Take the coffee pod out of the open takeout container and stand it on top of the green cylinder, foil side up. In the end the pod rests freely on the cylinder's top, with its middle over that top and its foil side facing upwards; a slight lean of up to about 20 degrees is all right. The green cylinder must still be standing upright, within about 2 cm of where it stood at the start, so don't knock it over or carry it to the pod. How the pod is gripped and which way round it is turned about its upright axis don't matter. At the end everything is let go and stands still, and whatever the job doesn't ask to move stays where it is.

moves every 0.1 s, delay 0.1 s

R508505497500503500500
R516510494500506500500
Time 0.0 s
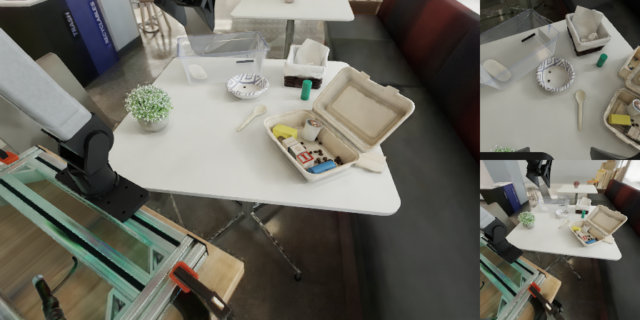C545 R475542396537572559586499448074

R534524487499512501500
R548539481497517502500
R557555476496521504495
R560566477496521505495
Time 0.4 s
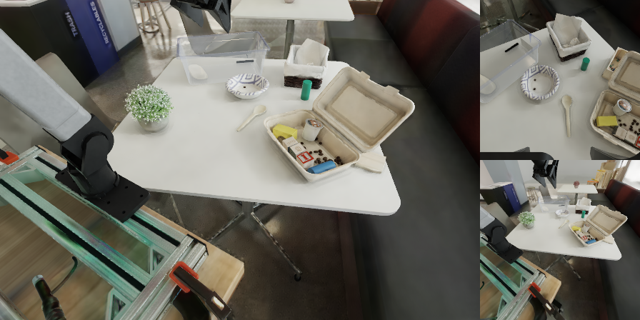C545 R487544392546569556578499438073

R561569479497521505495
R562565481499520503500
R563562483501519501500
R563562483501518500500
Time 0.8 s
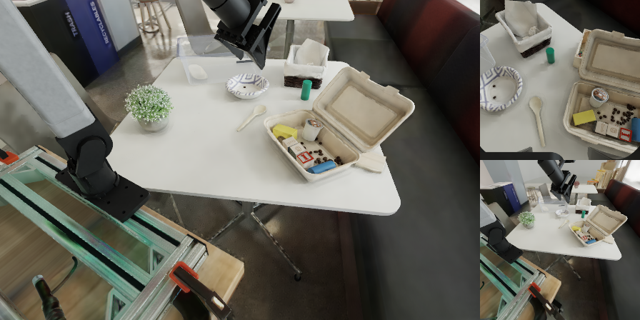C545 R509562385555572542561500421067

R562564485501517501500
R561566487500516501500
R554561492500513502495
R551549498500510500495
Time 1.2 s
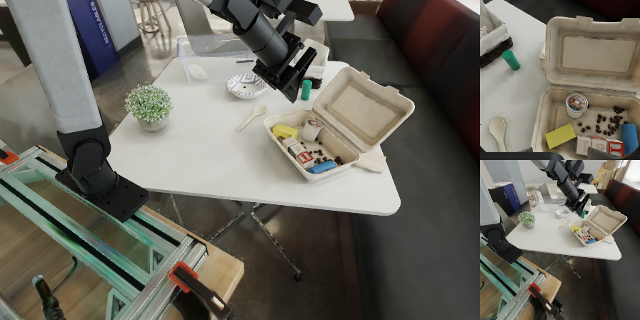C545 R525579381559573534550500413065

R540532503501507499500
R530523504501505499500
R516518501500504500500
R507518498499503502500
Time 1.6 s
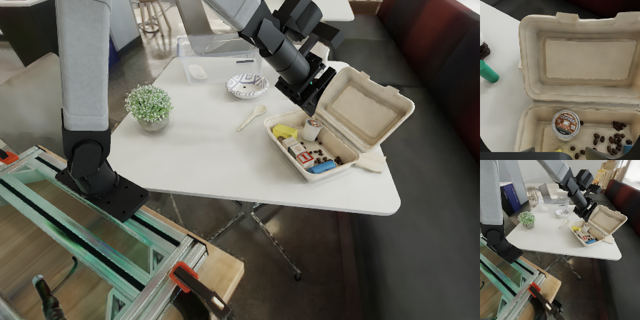C545 R537587382562572532545501411061

R501519495498503503500
R499520494498503504500
R499520494498503504500
R498520494498503504500
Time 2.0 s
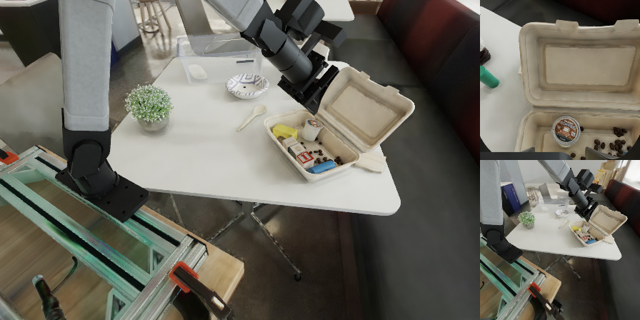C545 R539587383563571532545501411061

R498518494498503504500
R498511495499502503500
R499504498
hold
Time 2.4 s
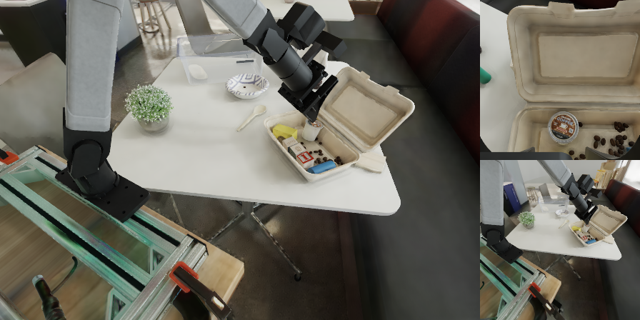C545 R538591381561573530543501410061

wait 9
R503505500
R507509501499501501500
R512516503
R516521504499501502500
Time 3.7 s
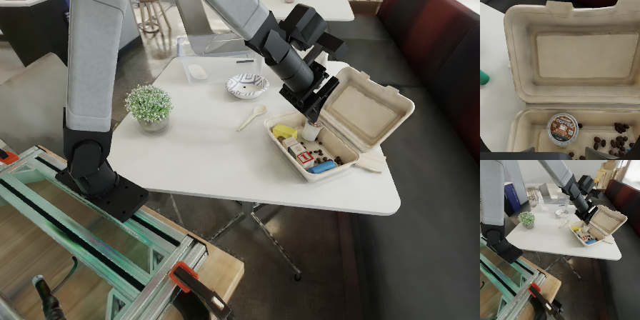C545 R540592382561573529542501409061

R516521503
R516518503499501501500
R514512503
R513508503
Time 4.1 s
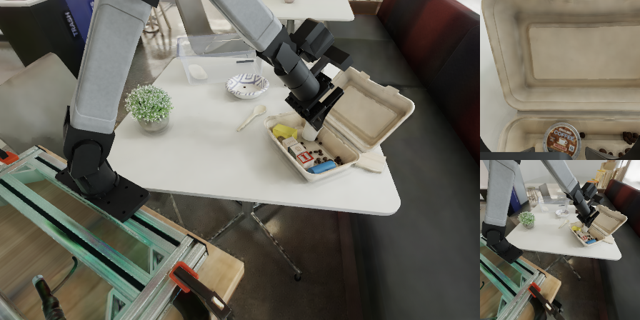C545 R544599383559576528542501409061

R510506502
R507505500
R504504499
R504502499
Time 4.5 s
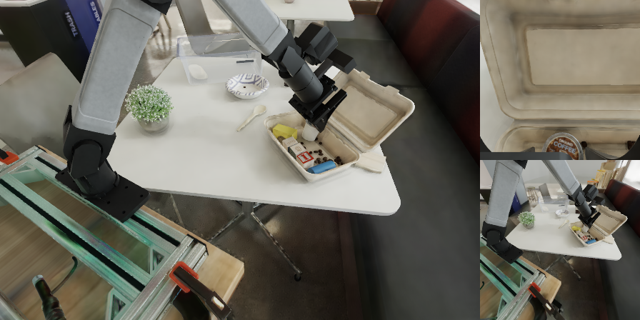C545 R546601384559576528542501409061

R504501499
R504501499
R503501499
R503501499
R503500499
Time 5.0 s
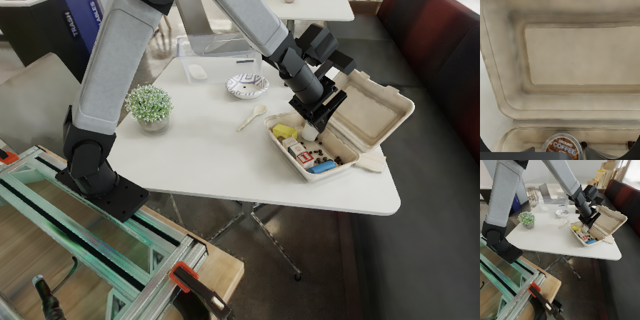C545 R546602384559576528542501409061

R503499500
R503498500
R502498501
R501498501
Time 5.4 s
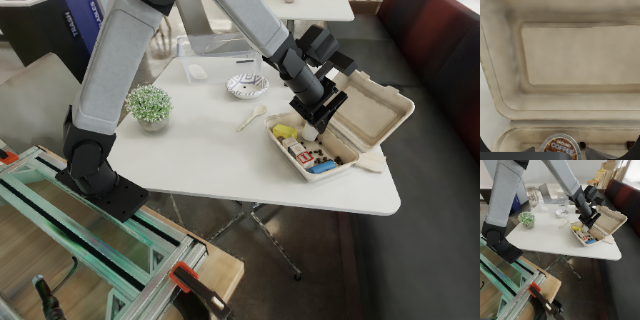C545 R547602384559576527541501409061

hold
hold
hold
R500499500500500501468
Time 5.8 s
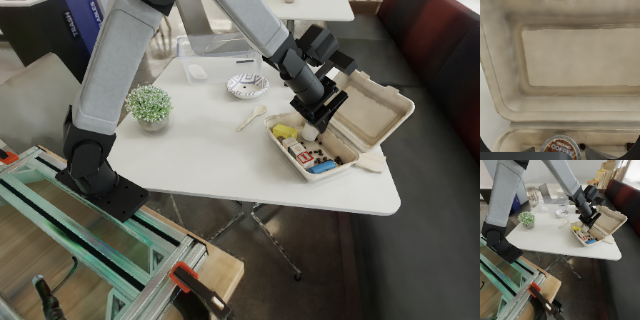C545 R547602384560575528541501409061

R500500500500500501468
R500500500500500501480
R498502499500500501486
R497503499499500502486
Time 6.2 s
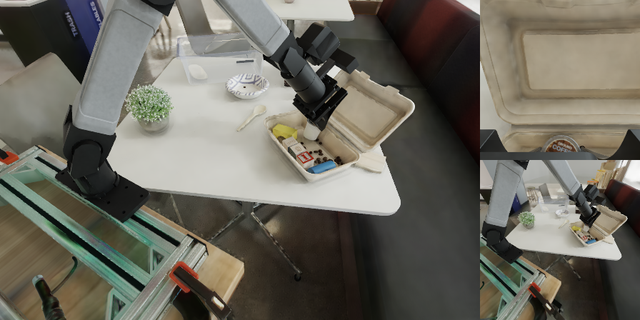C545 R548601384560575528541501409044

R497503499499500502486
R496497499500500500490
R496492498
R493477502502499497490
R491462505503498494490
R487446522504494492490
R487432538506490489490
R486437559506485489490
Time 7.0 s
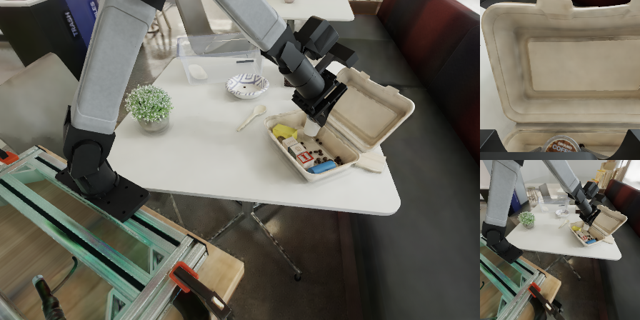C545 R547596386562572530542501409044

R485448573505482490490
R489463578504482492490
R491477576503482494490
R492496564501485498490
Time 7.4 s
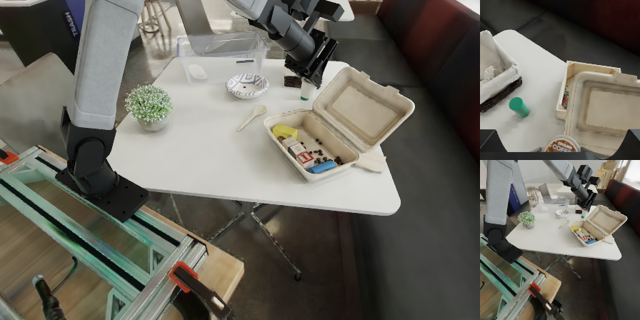C545 R545579409566561545556501417044

R490514552498486501490
R488520535496489503490
R488516525497491503490
R489508515498493503490
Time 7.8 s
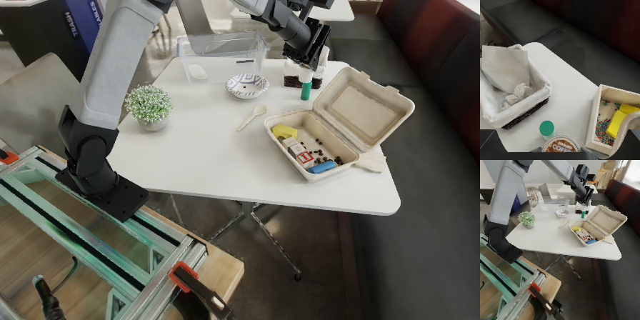C545 R546581425562559552564500423044

R491502509499495502490
R491501507499495502490
R490502505498495502490
R490503505498495502490
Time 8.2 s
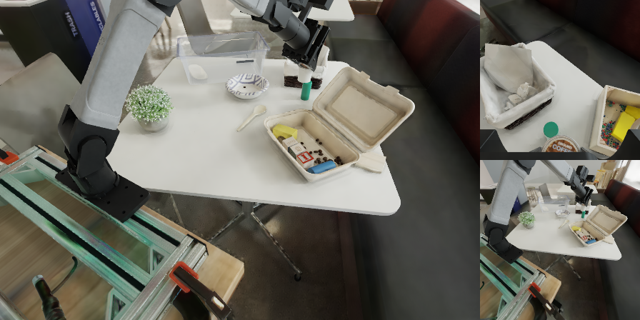C545 R546581426562559552565500424044

R490503505499495502490
R491503505499496502490
R493502504499497501490
R496501503
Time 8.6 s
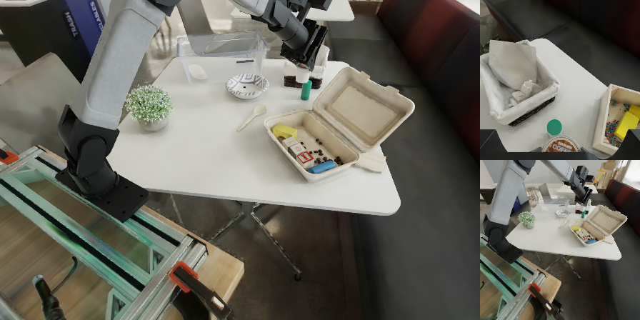C545 R544581427559560554567500426044

hold
hold
R502499499
hold
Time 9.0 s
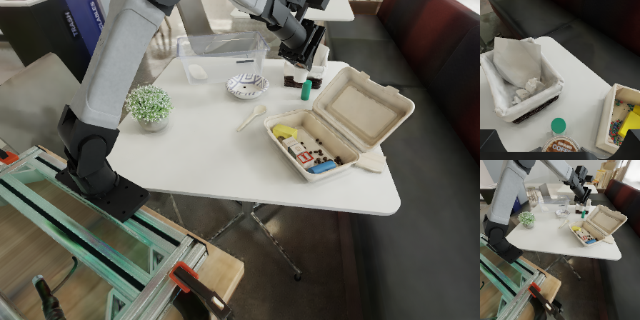C545 R543581428558560554568500427044

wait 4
R504499504
R508499508501500499490
R513499515502500497490
R516501518503500497490
R516504519503500497490
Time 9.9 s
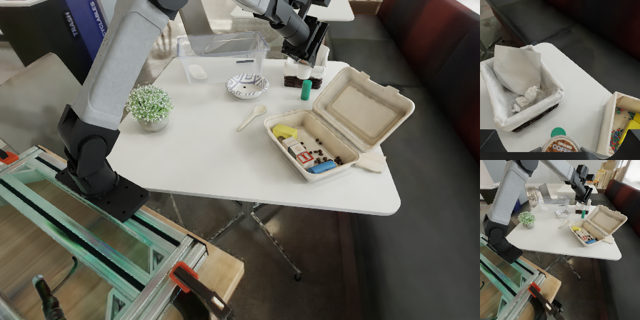C545 R547580432560557556568500427044

R515505519503499497490
R512508517502499498490
R510509515
R505512510
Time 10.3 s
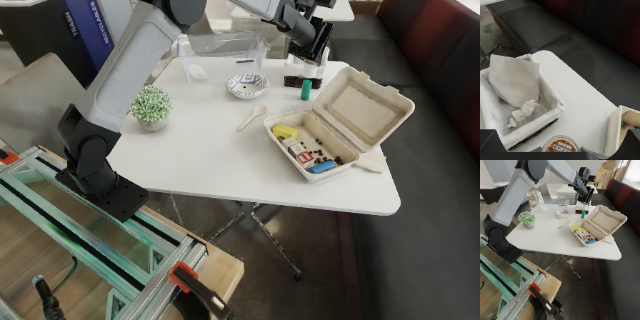C545 R552582436561555557568500427044

R499515506499499501490
R496515502
R495513502499499502490
R495509502
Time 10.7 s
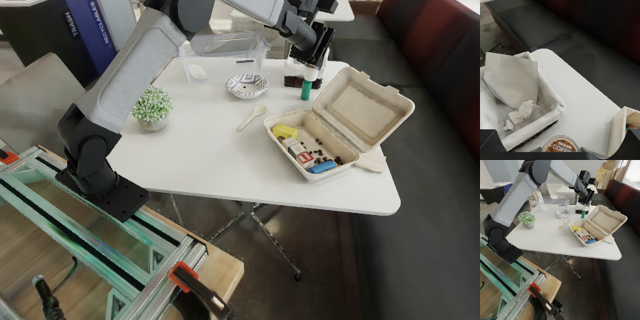C545 R553585437561555557568500427044

R495509502
R495508502
R495508502
R495508502
R495508502
R495508502
R496508502
R496508501
